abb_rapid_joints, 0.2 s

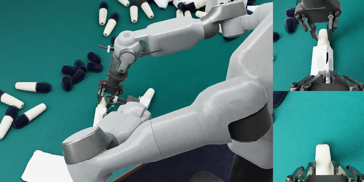R joints -10 73 -40 68 145 13 61, 581 24 22, 28 21 -94, -76 -55 -35, 30. L joints -5 -46 84 -101 -58 28 -31, 501 96 49, 64 -26 -72, -72 -53 -44, 9. Camera -189 830 1262, 42 -55 -73, -80 -60 0
T_ROB_R: MoveAbsJ [-9.9,72.7,-40.4,67.6,144.8,13.2,61.2], vmax, fine, tool0;
T_ROB_R: g_MoveTo 29.7;
T_ROB_L: MoveAbsJ [-5.4,-45.7,83.5,-101.5,-57.6,27.5,-31.3], vmax, fine, tool0;
T_ROB_L: g_MoveTo 8.6;

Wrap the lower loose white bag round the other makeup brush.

T_ROB_R: g_MoveTo 0.0;
T_ROB_L: MoveAbsJ [-7.6,-47.3,87.6,-101.8,-58.8,26.4,-34.8], vmax, fine, tool0;
T_ROB_L: g_MoveTo 0.0;
